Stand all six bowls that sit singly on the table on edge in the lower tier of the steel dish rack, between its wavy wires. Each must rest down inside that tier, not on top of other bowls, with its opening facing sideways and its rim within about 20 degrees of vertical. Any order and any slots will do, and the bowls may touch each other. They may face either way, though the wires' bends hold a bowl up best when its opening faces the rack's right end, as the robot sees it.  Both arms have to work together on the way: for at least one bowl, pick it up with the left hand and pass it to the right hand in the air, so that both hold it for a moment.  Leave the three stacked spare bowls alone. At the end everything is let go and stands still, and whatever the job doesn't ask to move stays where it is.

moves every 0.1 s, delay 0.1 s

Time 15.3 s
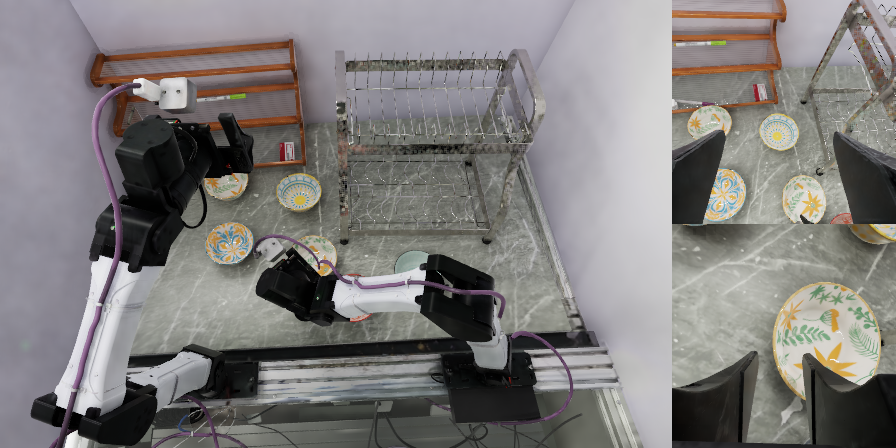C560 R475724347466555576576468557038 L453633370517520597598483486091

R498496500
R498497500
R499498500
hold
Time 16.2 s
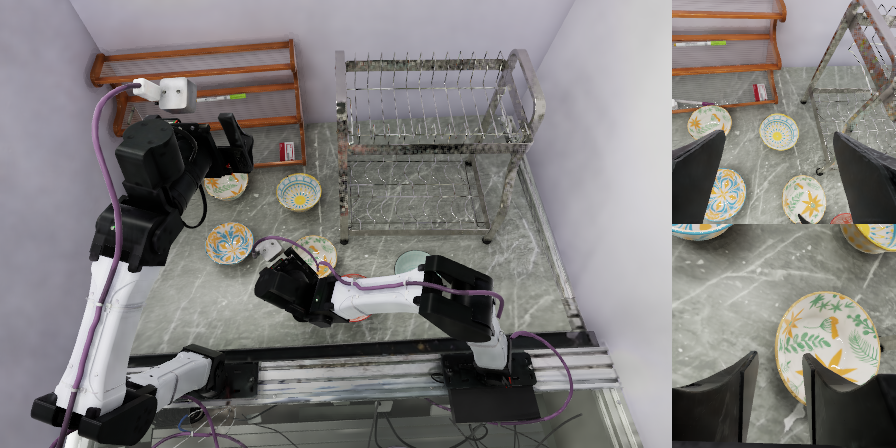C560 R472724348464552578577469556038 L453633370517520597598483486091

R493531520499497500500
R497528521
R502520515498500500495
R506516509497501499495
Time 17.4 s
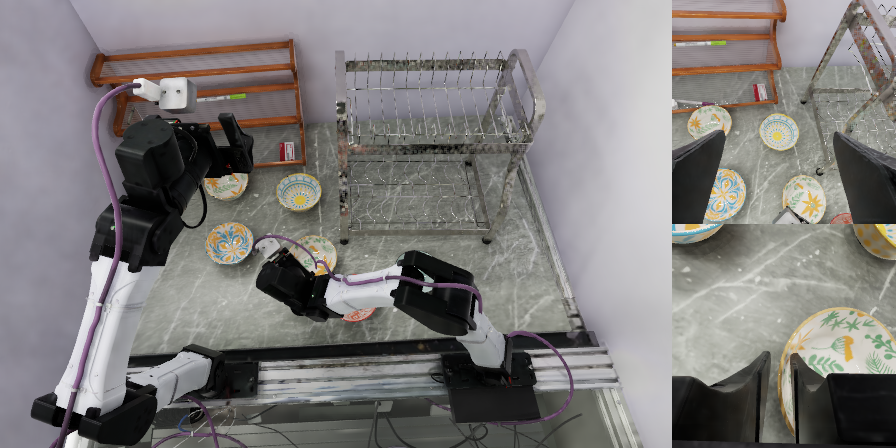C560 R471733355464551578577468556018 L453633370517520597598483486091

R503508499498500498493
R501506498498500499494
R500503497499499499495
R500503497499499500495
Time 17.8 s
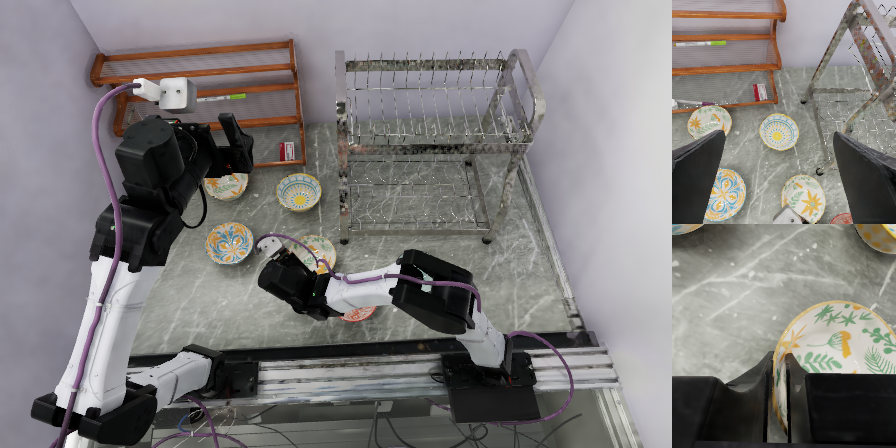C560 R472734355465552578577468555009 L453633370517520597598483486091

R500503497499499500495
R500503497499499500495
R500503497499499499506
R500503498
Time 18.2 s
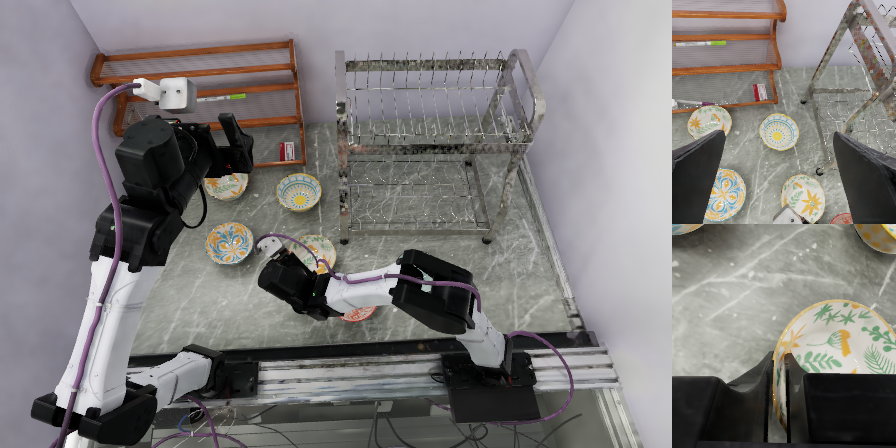C560 R472734355466552578577468555009 L453633370517520597598483486091

R500503498
R500502498
R500502498
R500502498
R501502499
R501502499
R505493498498500497500
R509483496498500494500
R509471496498500495500
R507458497498500496500
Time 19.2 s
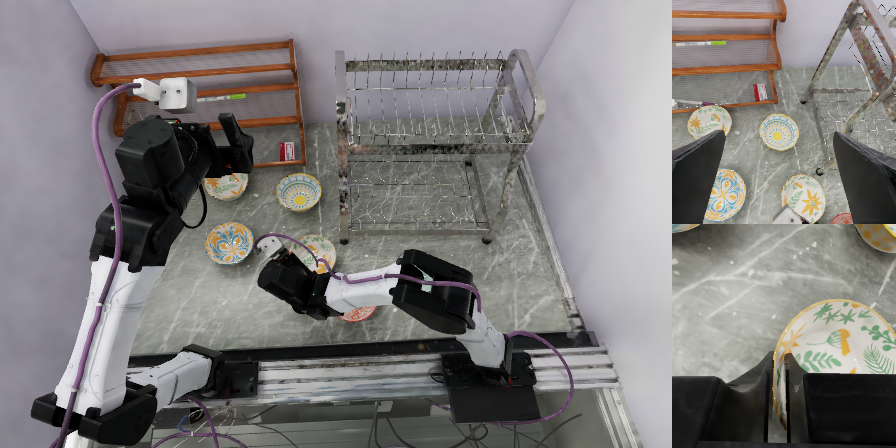C560 R472734355466554577576467556008 L453633370517520597598483486091

R500456501501501502500
R491453506504502507506
R488455508506502510500
R487455510507502511500
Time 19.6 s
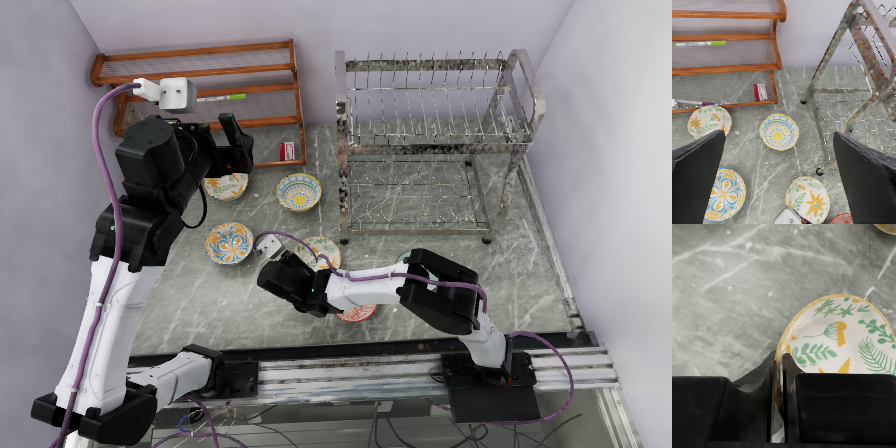C560 R476734353470561573572464560006 L453633370517520597598483486091

R487455510507502511500
R487455510507502511500
R486455509507502511500
R486455509507502511500
R487456509507502510500
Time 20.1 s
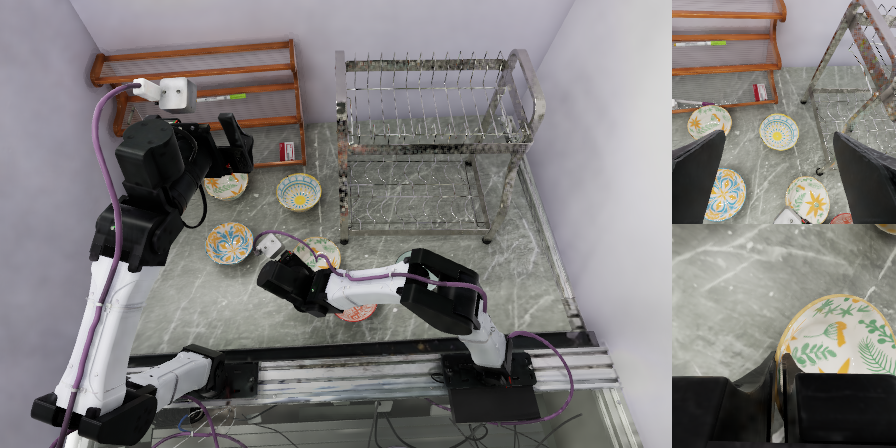C560 R475733352469561573572465560006 L453633370517520597598483486091

R489461509507502509500
R494474508506503506500
R500490506504503502500
R502502504502502499500
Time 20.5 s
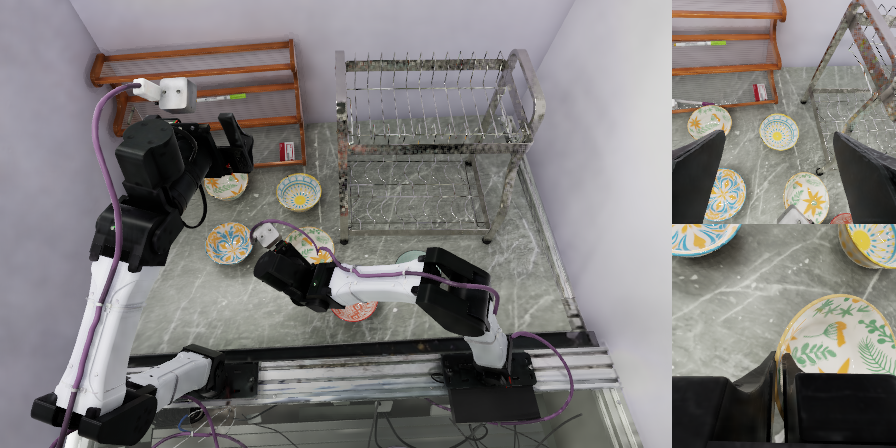C560 R471722354464554576576470558006 L453633370517520597598483486091

R503507502
R501507501
R501507500
R501507500
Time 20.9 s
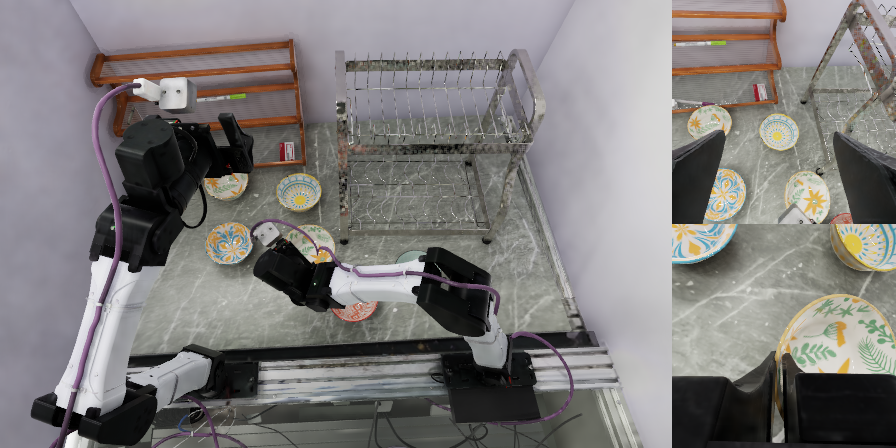C560 R472721355465553577577469556006 L453633370517520597598483486091

R501507500
R501507500
R501507499
R501507499
R501507499
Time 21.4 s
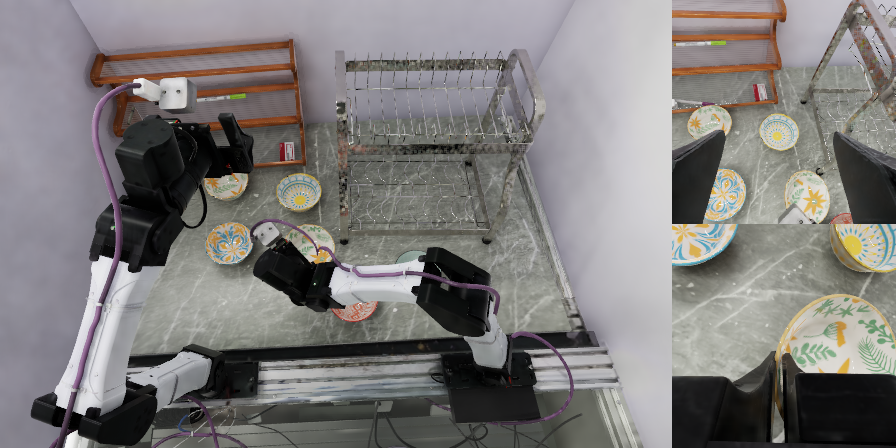C560 R471721355465553577577470556006 L453633370517520597598483486091

R501505499
R501503499
hold
hold
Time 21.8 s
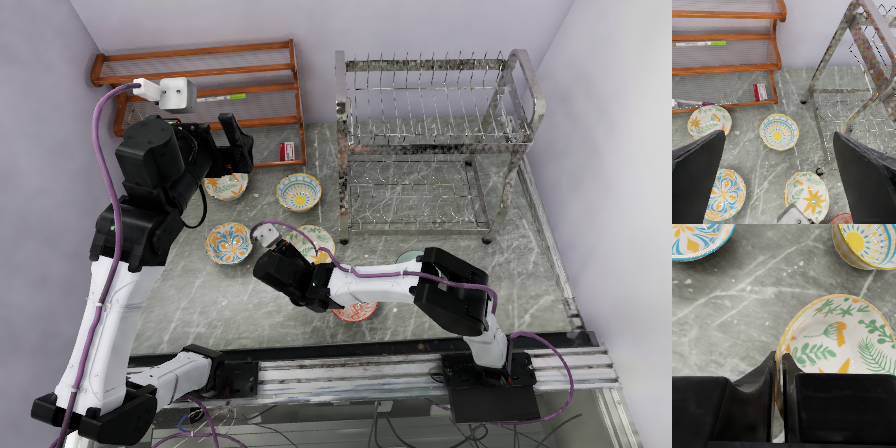C560 R472722355465553577577469556006 L453633370517520597598483486091

hold
R499488494497501511490
R497474489495501523494
R507455484492503537495
R513430482490504550495
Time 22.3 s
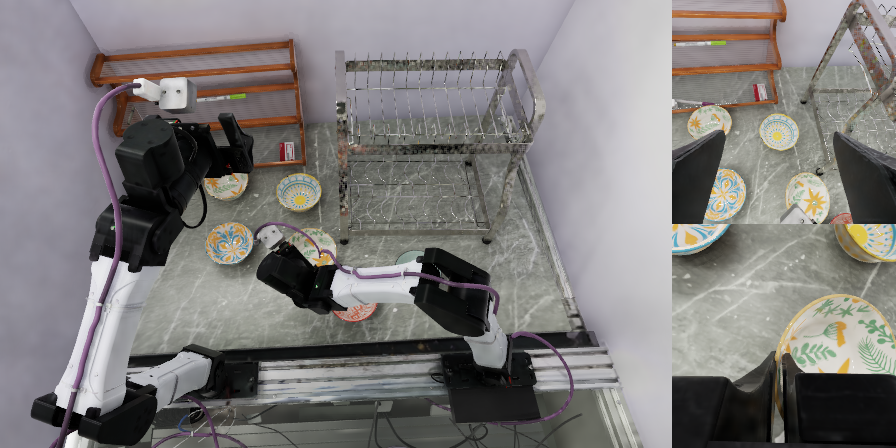C560 R474724353464554576578473556006 L453633370517520597598483486091

R522414485489505559495
R528412491489505563495
R534427497488504562495
R537443498487502559495
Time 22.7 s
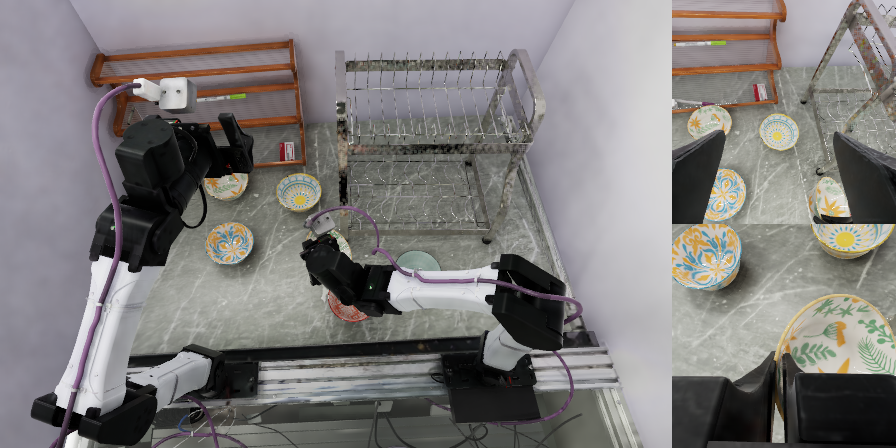C560 R486706350448540575585516551006 L453633370517520597598483486091

R537452502487500557495
R536452504488498558495
R535447509491497559495
R535443511494495560495
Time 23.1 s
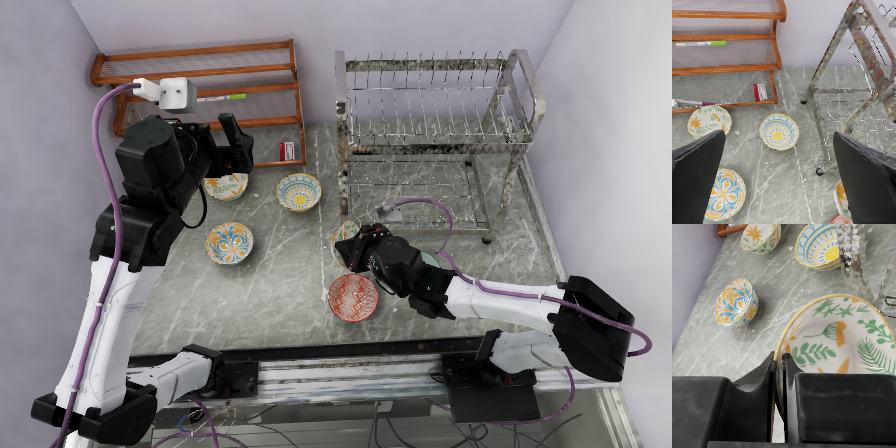C560 R504699354441524577573558537006 L453633370517520597598483486091

R531444513496494557495
R528446514498492554495
R520455512499492543495
R514466511500493534495
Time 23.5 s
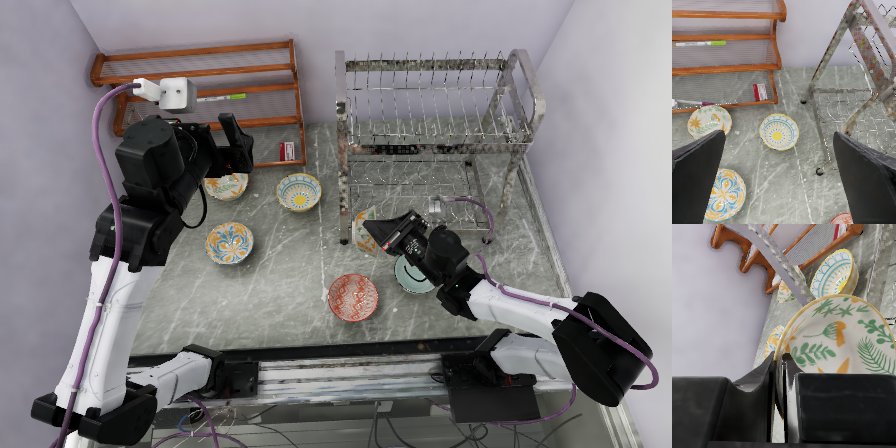C560 R519693364443505582543587525006 L453633370517520597598483486091

R506482504500495519495
R502494501500497508495
R498494496501496504495
R497491495502496504495
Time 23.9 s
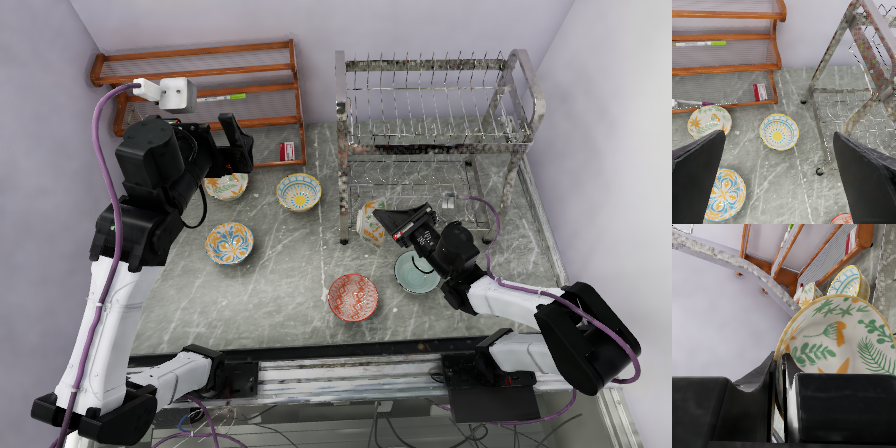C560 R523692368444500583531593521006 L453633370517520597598483486091

R496491495502495504495
R496491495502495504495
R496491495502495504495
R496491495502495504495
R496491495502496504495
R497492496502497504495
R498493497501498503495
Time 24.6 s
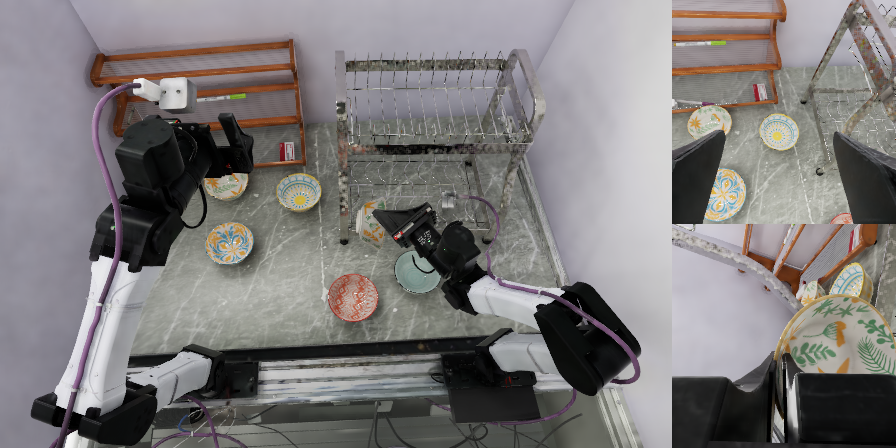C560 R523691368442498582529593522006 L453633370517520597598483486091

R499495498
R499497500
R500497500
R500498501
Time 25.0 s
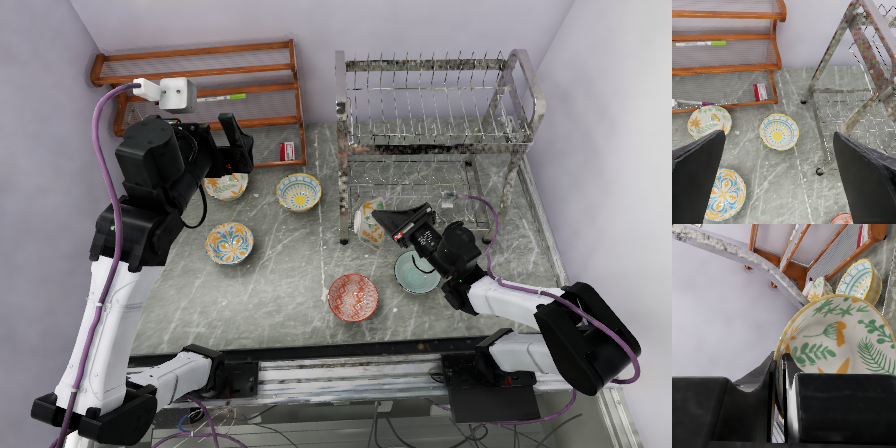C560 R522690367441497581527593523006 L453633370517520597598483486091

R501498501
R500498501
hold
R500498500
R500498500
R500498500
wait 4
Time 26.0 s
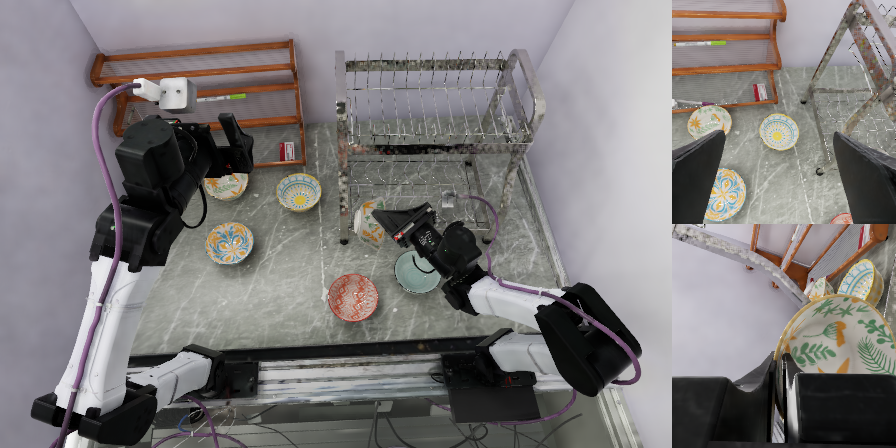C560 R522690367441497581527593524006 L453633370517520597598483486091

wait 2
R505490502502497507495
R510479503505495514495
R516480514505495516495
R518487522504495516495
R514505537499495510495
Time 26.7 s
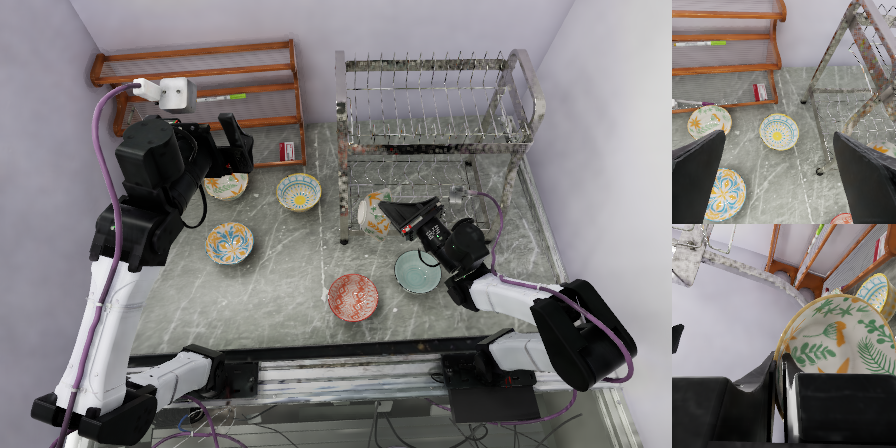C560 R527686371442489581518595526006 L453633370517520597598483486091

R509513549497494506495
R504519558496493497495
R503528561494492490495
R502525549494492489495
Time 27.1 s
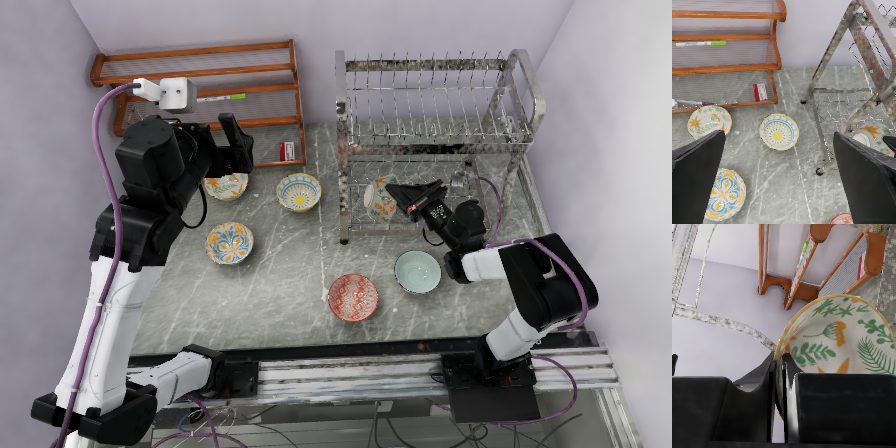C560 R531692388442492581515597520006 L453633370517520597598483486091

R502526539494493490495
R501520522495496494495
R501512512497499498495
R501509505
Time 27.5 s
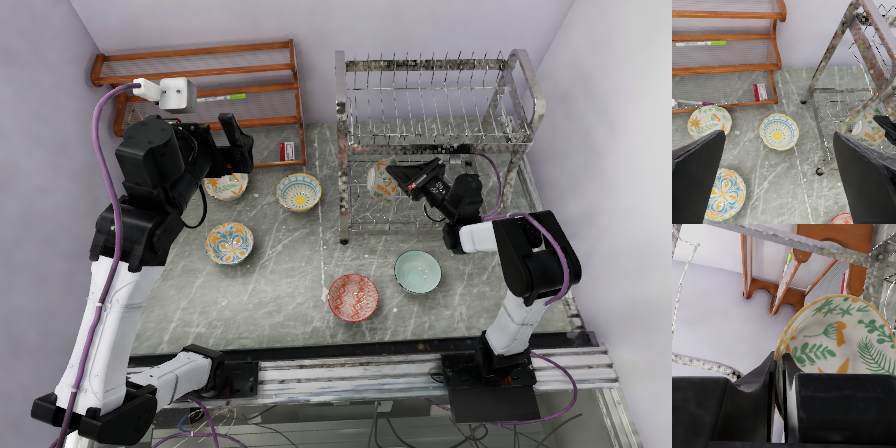C560 R532695401440497580520596519006 L453633370517520597598483486091

R501506503
R500506502
R500506502
R500506502
R500506502
R500506502
R500505502
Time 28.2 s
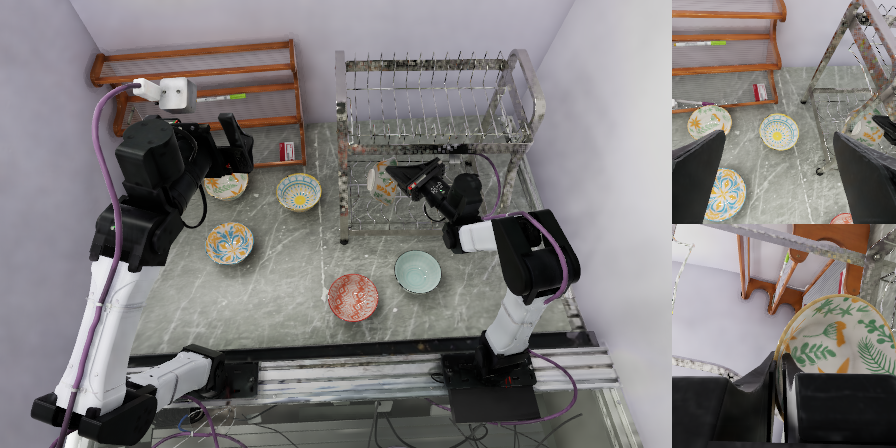C560 R532696401440497580520596518006 L453633370517520597598483486091

R500502502
hold
hold
hold
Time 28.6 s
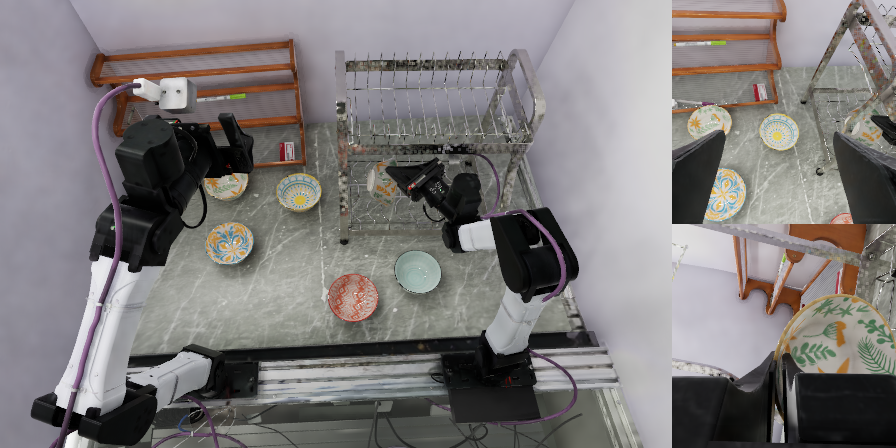C560 R532696402439498580520596518006 L453633370517520597598483486091

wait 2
R495502513498501502495
R490504526497503504495
R480507539495503505495
R475512543494503506495
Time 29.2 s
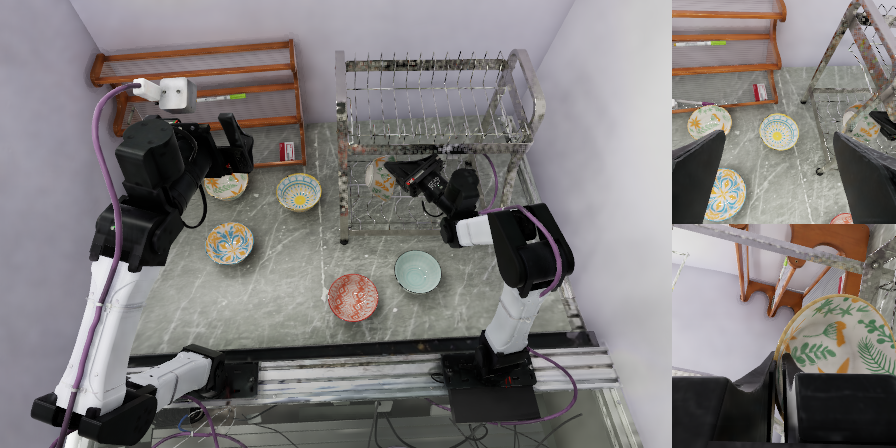C560 R531696406440497580519596519006 L453633370517520597598483486091

R468512543493502506495
R466511541494501506495
R473508532498500504495
R480506523502500503495
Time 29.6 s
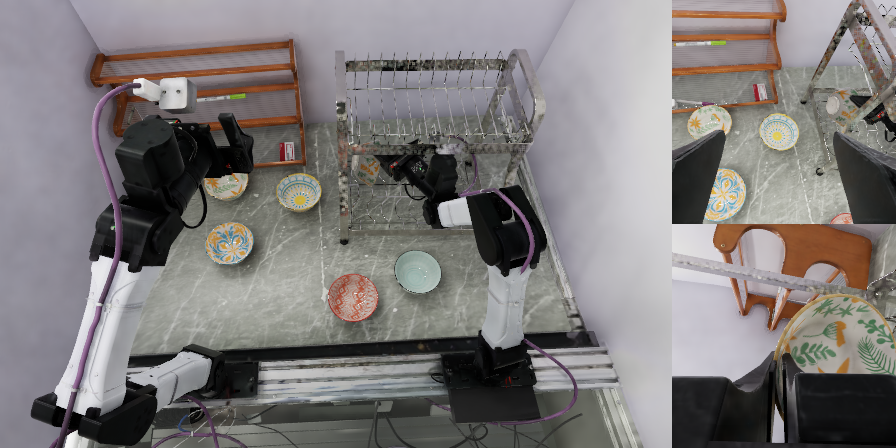C560 R523699420440496580516597517006 L453633370517520597598483486091

R488510510503499500495
R492512503504498498495
R495516499502498496495
R496518499501498493495
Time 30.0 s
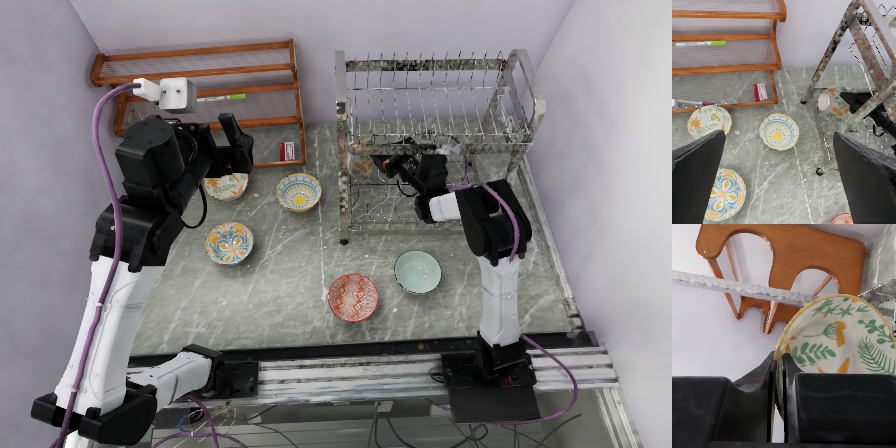C560 R520705425440497580516597516006 L453633370517520597598483486091

R498518500500500490495
R499520501498501487495
R496522501496502481495
R495524500494503475495
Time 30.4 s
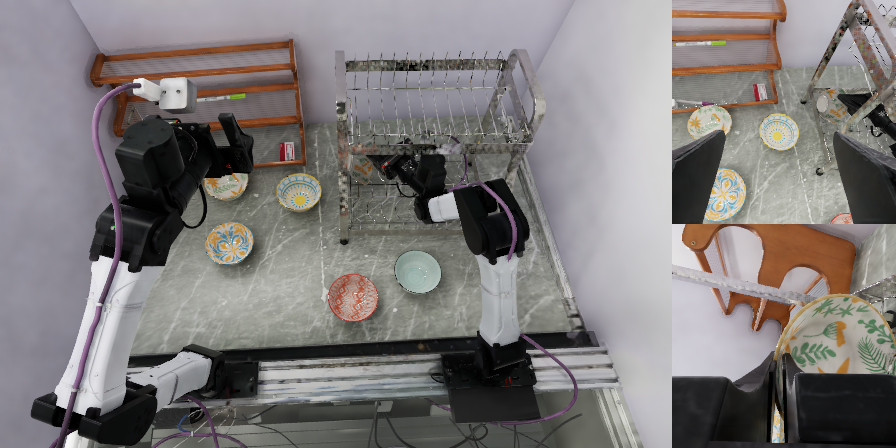C560 R520707425439498579522596519006 L453633370517520597598483486091

R495523500494504474495
R496521500494505475495
R498515499495504484495
R499509498496503491495
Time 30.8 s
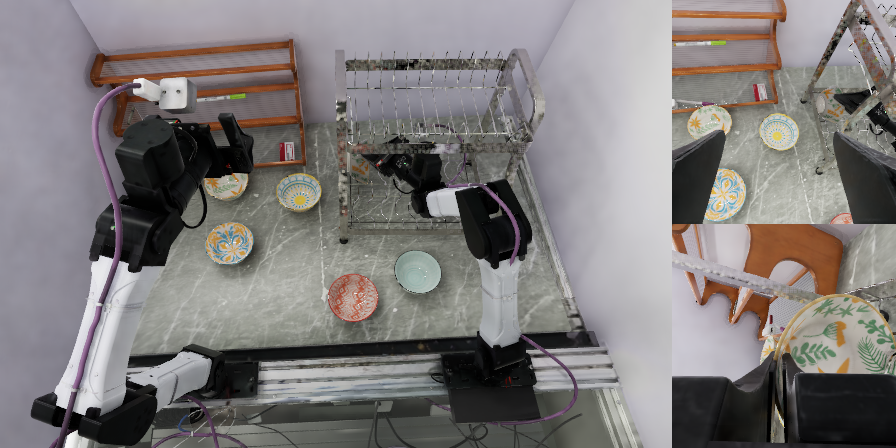C560 R517707426438507578537591520006 L453633370517520597598483486091

R501508498496503495495
R501508498496503495495
R501508498496503495495
R501508498496503495495
R501508498496503495495
R501508498496503495495
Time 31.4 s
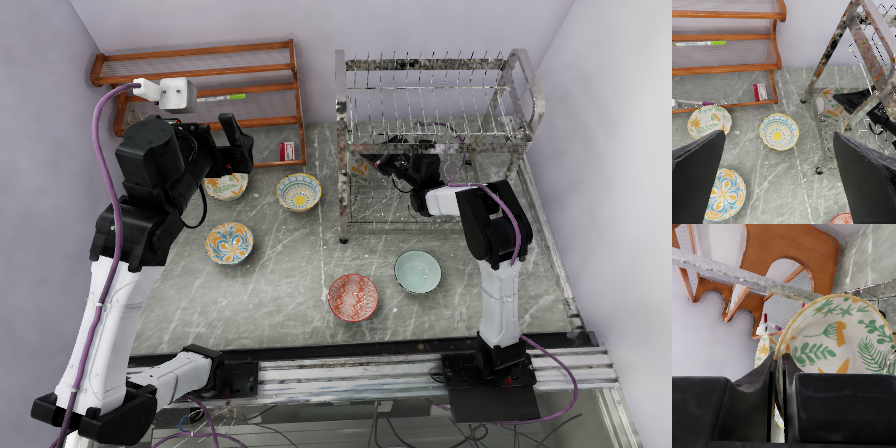C560 R516707426438509578539590521006 L453633370517520597598483486091

R502508498496503496495
R502508498497502497495
R502508498497501498495
R501507497
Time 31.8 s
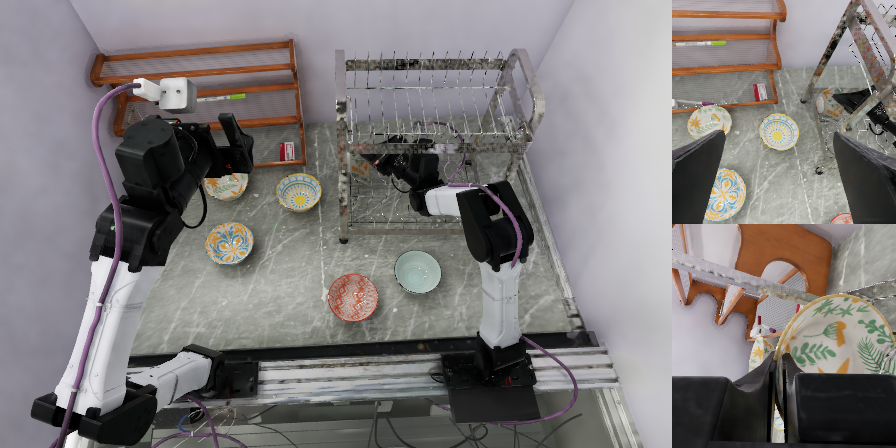C560 R516707426441511580542589519006 L453633370517520597598483486091

R500507497
R500507497
R500507497
R500506497
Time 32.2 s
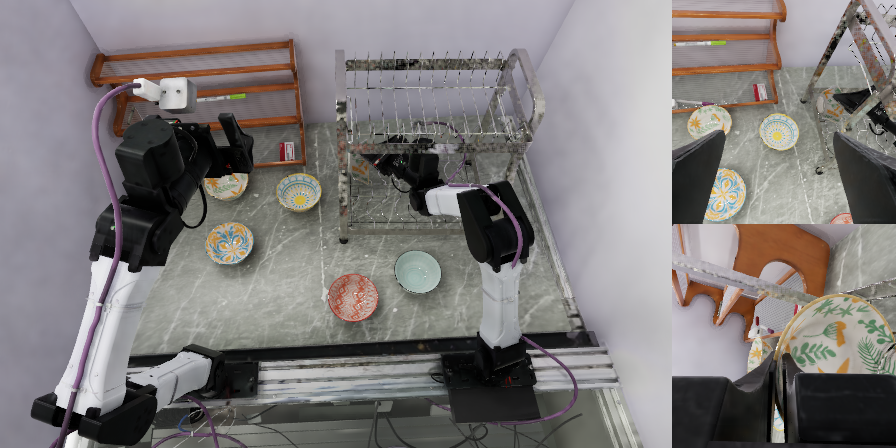C560 R517708426441512580543588518006 L453633370517520597598483486091

R500506497
R500506497
R500506497
R500506497
R499506497
R499506497
R499506498
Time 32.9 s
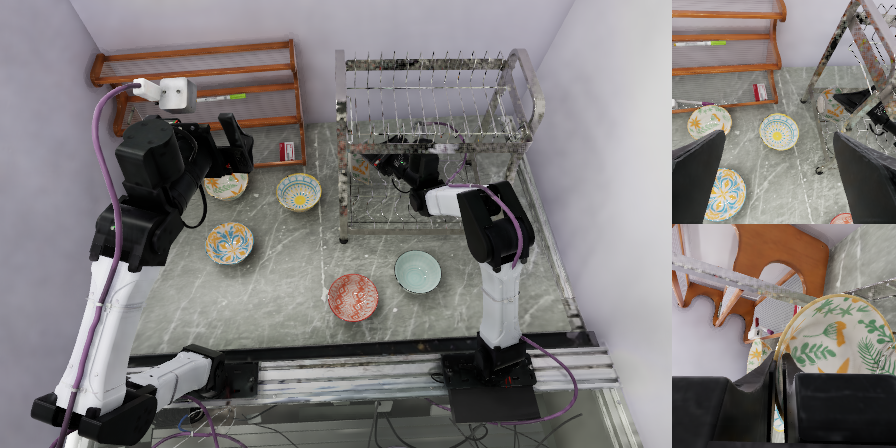C560 R517708426442512581543588518006 L453633370517520597598483486091

R499506498
R500503499499500500529
R501500501500500500529
R500499501500500500525
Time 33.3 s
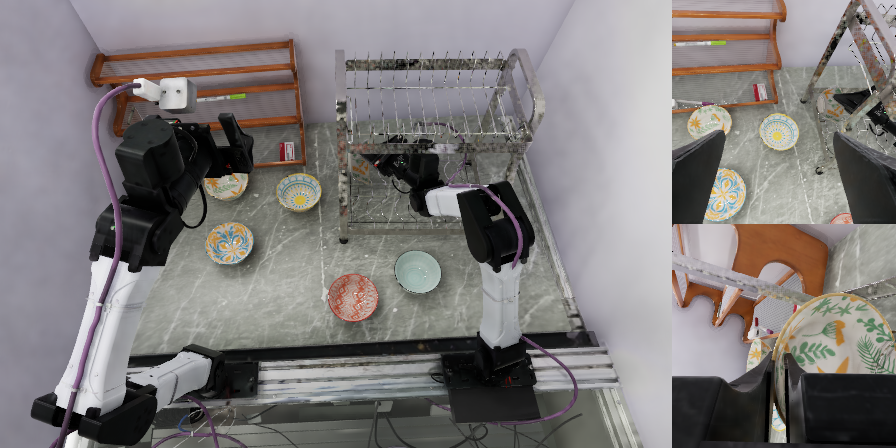C560 R517709425442514580544588517020 L453633370517520597598483486091

R499488505504501501500
R499487505504501501500
R500487506504501501500
R500487506504501501500
R500487505504501501500
R499487505504501501500
R500488505504501501500
R500488505504501501500
R500488505504501501500
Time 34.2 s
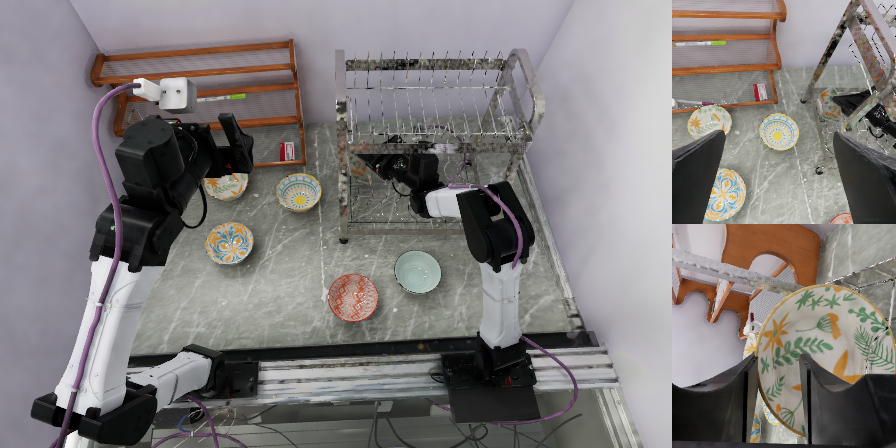C560 R517711425441516580544588515034 L453633370517520597598483486091

R500488505504501501500
R499489505504500501500
R499491503503500501500
R499493502
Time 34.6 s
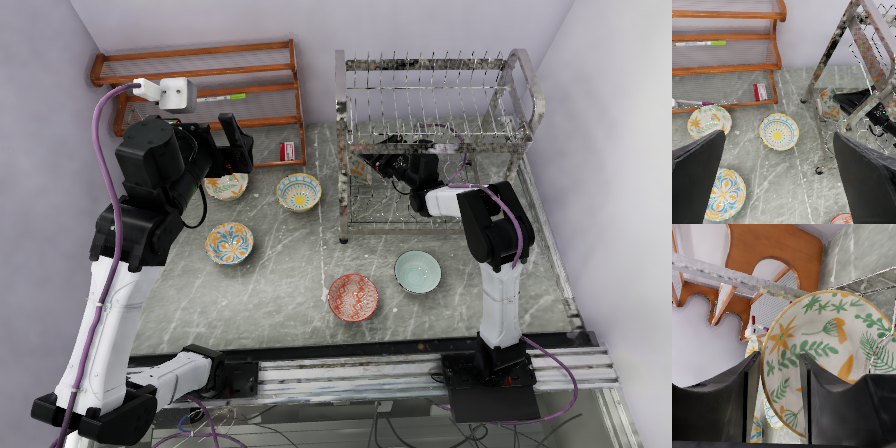C560 R517709426442514580544588516034 L453633370517520597598483486091

R500496500
R500497500
R500497500
R500497500
R500498500
hold
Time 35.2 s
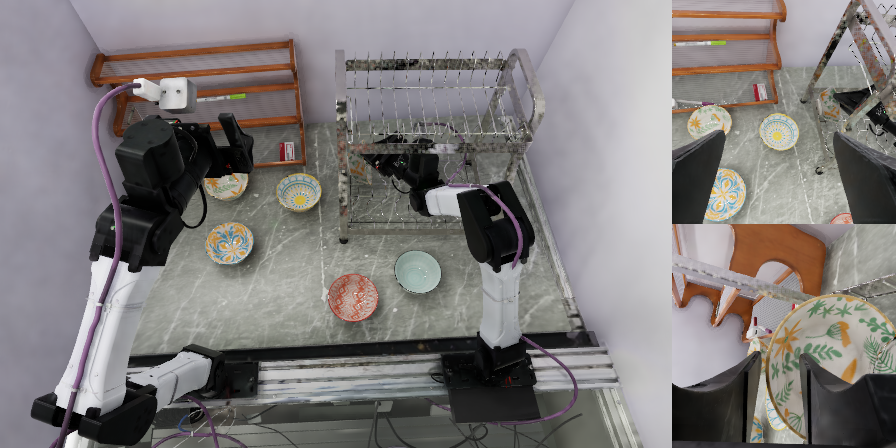C560 R517708426442513580544588517034 L453633370517520597598483486091

hold
hold
hold
hold
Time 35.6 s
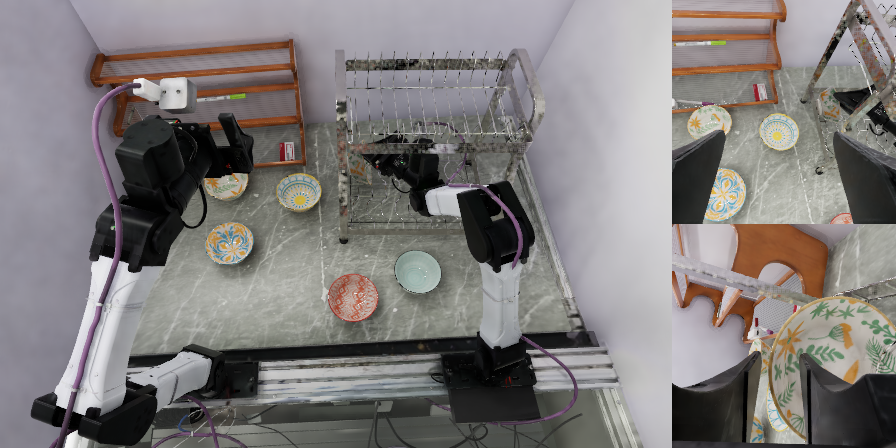C560 R517708426442512581543588518034 L453633370517520597598483486091

R507495490502498500500
R514489480504496500500
R517489470505498497500
R517489466507500494500
R510493452510501490500
R503499438512500486500
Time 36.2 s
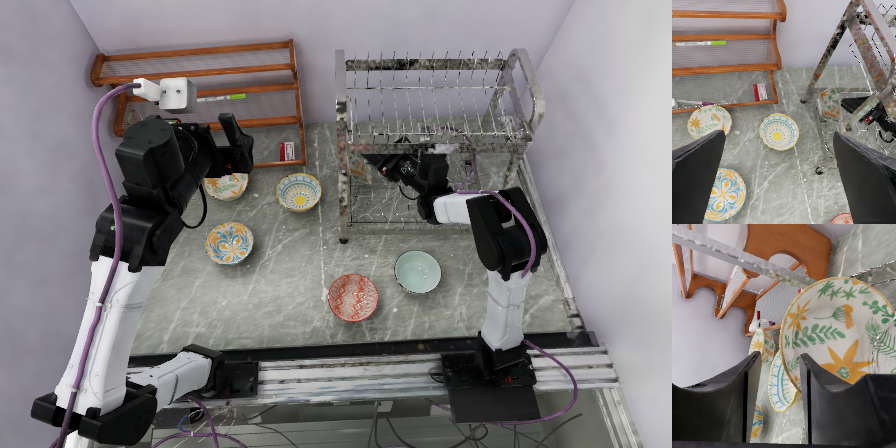C560 R521704418441510580545586522034 L453633370517520597598483486091

R499509425511499484500
R494511421511497483500
R490517421511496479500
R490525423510496475500
